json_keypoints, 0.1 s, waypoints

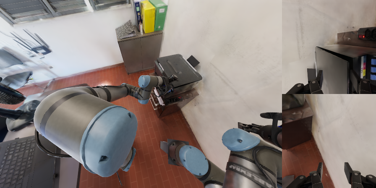R 195 -542 160, 42 -26 -87, -5 -96 27, 50. L 488 -197 113, 38 -78 -50, -21 46 -86, 60. Camera 75 -6 651, 46 11 -88, 12 -99 -6
{"right": {"points": [143.8, -510.3, 263.6, 196.4, -508.3, 150.2, 193.1, -575.6, 169.1]}, "left": {"points": [443.0, -103.4, 173.1, 479.7, -178.5, 78.2, 496.8, -214.8, 147.1]}}

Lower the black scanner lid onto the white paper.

{"right": {"points": [144.1, -510.5, 264.6, 196.6, -508.4, 151.1, 193.2, -576.0, 170.2]}, "left": {"points": [430.6, -75.6, 170.1, 466.2, -149.8, 74.2, 483.9, -186.8, 142.4]}}
